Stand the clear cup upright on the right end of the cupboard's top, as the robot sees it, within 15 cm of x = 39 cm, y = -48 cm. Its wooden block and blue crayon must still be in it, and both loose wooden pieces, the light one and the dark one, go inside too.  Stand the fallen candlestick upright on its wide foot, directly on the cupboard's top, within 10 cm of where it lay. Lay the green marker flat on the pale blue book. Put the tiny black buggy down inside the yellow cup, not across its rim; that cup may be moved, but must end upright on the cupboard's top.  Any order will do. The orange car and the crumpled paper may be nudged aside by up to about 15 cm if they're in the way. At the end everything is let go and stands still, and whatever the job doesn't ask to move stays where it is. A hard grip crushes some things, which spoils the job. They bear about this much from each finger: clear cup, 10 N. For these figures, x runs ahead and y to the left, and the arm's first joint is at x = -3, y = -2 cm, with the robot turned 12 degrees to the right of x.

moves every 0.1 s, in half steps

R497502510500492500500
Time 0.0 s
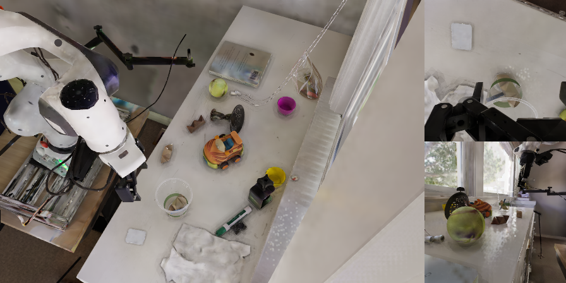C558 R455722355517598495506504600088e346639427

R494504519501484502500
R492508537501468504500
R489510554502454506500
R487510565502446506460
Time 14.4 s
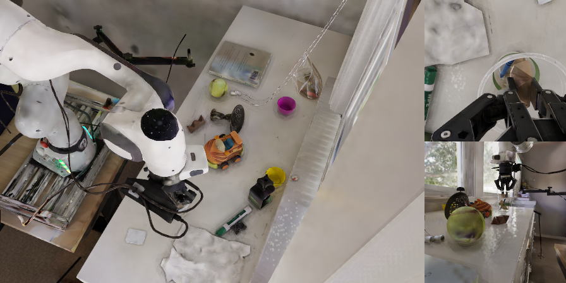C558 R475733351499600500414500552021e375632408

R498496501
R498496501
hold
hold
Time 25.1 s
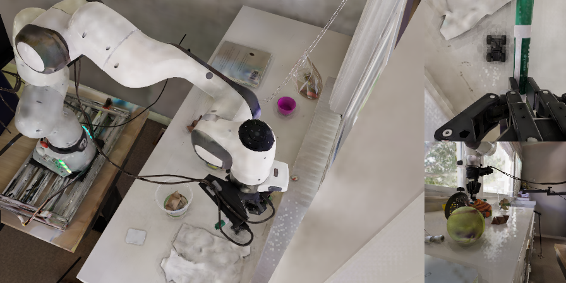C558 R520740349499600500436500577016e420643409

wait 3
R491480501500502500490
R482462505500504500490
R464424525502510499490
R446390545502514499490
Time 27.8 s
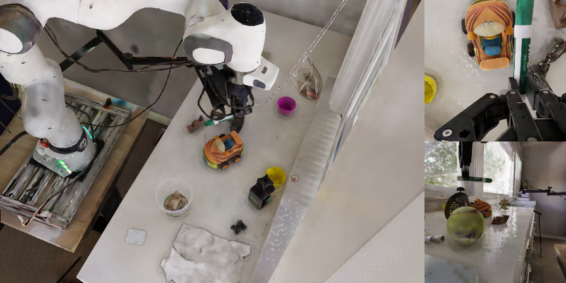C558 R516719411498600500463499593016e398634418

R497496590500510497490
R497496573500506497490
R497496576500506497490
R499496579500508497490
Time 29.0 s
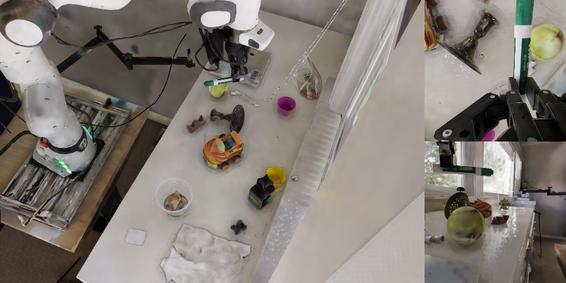C558 R516720445498600499475500597016e400634423

R533518589503510498490
R529514573503508498490
R533520575503508498490
R535524578503510498490
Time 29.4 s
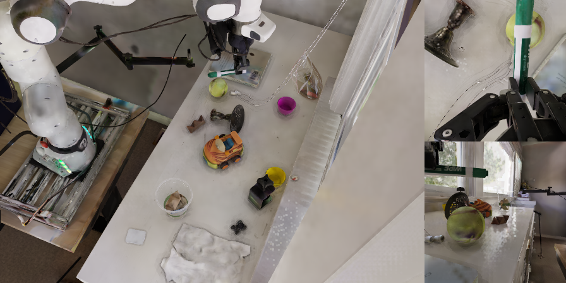C558 R519723455499600498480501598016e405636426

R539528590503510498490
R533524575504508499490
R536528575504508499490
R541532576504510499490
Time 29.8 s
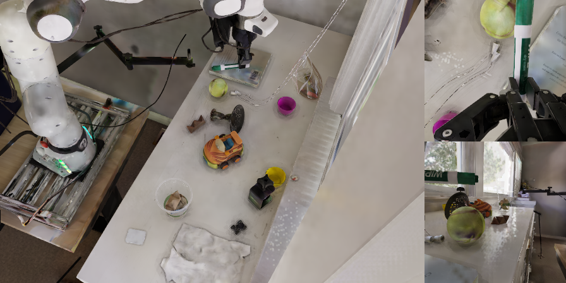C558 R522728465499600498484502599016e410638430

R544538584504510499490
R538530571504508499490
R537536574504508499490
R539538573504508499490
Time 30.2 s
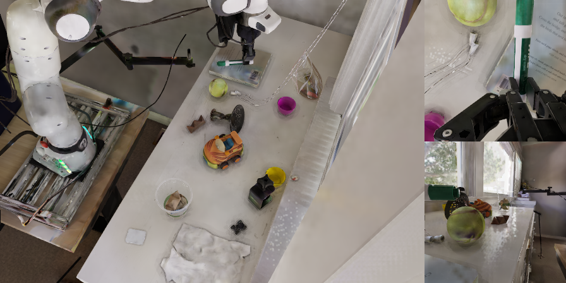C558 R526733475499600498489502599016e416642434

R539540576504510499490
R535532563504508499490
R528536551504506499490
R525534539504504499490
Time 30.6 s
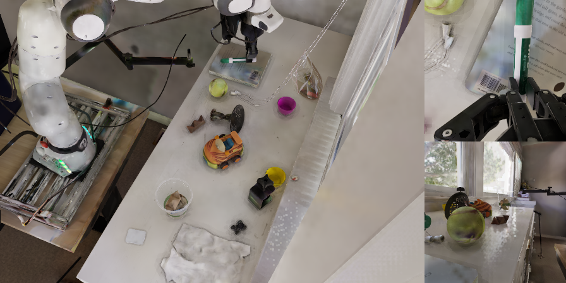C558 R529739482499600498492502600016e421646438

R521534529506502498490
R517530527506502498490
R513522525506502501490
R511518522
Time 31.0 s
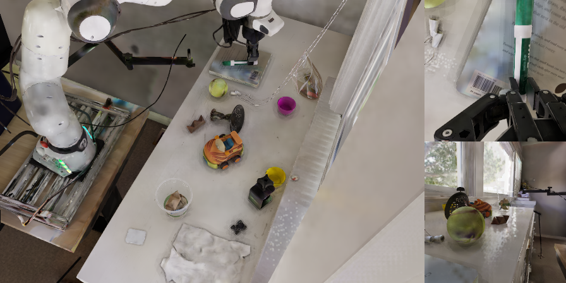C558 R531744484499600497493502600016e424648440

R509516520
R508516519506500498490
R507518517506500498490
R504514517506500498490
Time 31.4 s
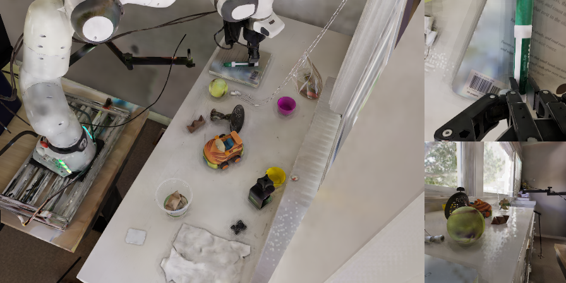C558 R532747484499600498493502600016e425649440

R503512515
R500508514
R499506513506502501520
R499506513506502501520
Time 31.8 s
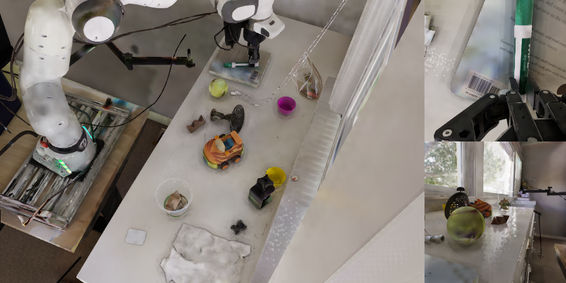C558 R532747485499600498493502600021e425649441

R499506513506500501519
R499504513506500501510
R499502513
R501502512
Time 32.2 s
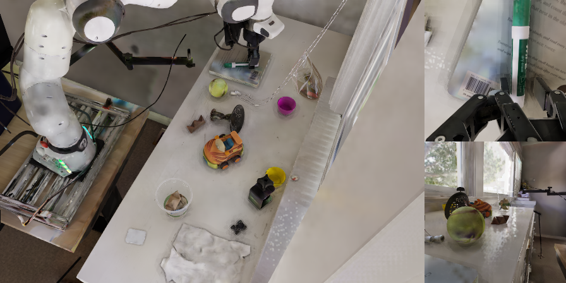C558 R532748485499600498493502600036e426649441

R501502509
hold
hold
hold
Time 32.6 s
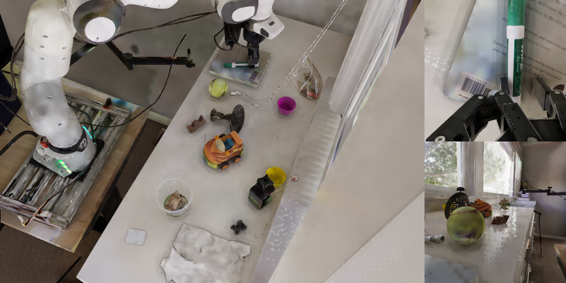C558 R532748486499600500494500600036e426649441

hold
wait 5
R502478499
R502456499
R483426475500492500500
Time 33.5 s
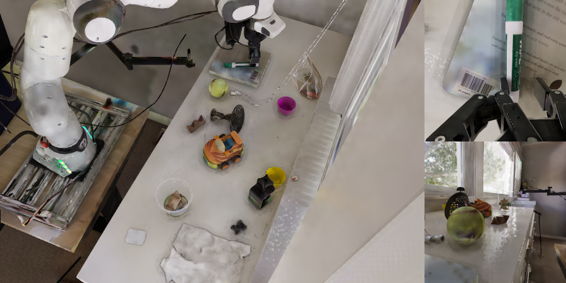C558 R533746487500600501493499600036e425649440

R462404449498484501500
R441410427500478503507
R426424413498476504507
R414448406498476504507
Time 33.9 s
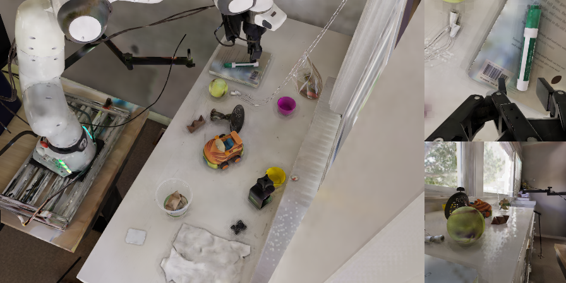C558 R530734479501600501483499599042e419644436

R423472429498482504500
R422482430498480504500
R420484429497478502500
R418482418497476502500
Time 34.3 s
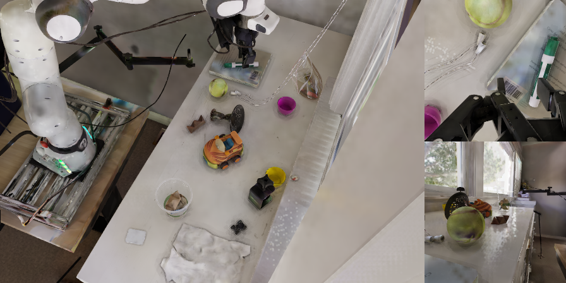C558 R523730470499600501473499596043e411639431

R431484434498482501500
R431488426497480500500
R428492421497478500500
R422498413499474498500
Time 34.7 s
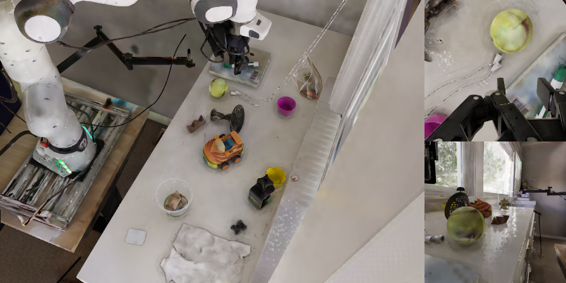C558 R515729461498600501463499593043e404636427

R438498429499482498500
R435502426498480497500
R433508425498478497500
R428514416498474497500
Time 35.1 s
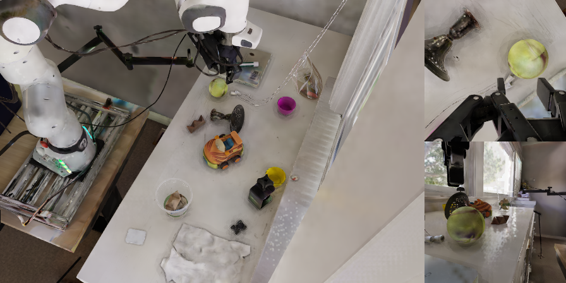C558 R508729451498600501454498589043e396633423

R442510431498480497500
R439514428498480497500
R438520426497478495500
R432528418497476495500
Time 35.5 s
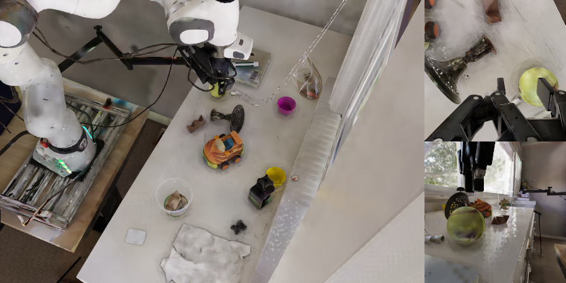C558 R502732442498600501445498583043e390632420

R443522433497480495500
R441524434498480497500
R445522439498480497500
R446524440498482497500
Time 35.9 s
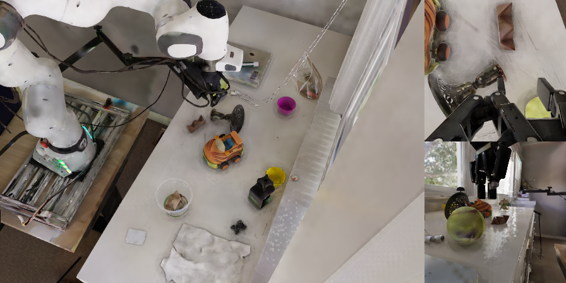C558 R496736434498600501437497578043e384632418

R451524444497484495500
R457520452497486495500
R466512465497488495500
R469510470498490497500
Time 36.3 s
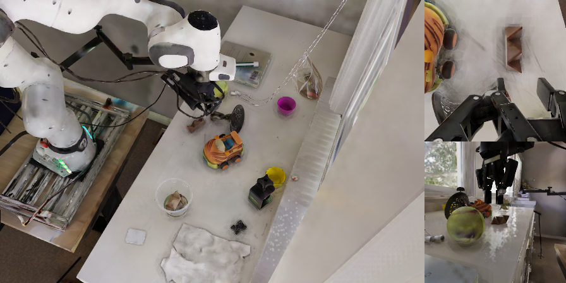C558 R492738429498600501433498574043e380632416

R473508472498492497500
R475508471498492497500
R475508471496492498500
R475508471496492498500
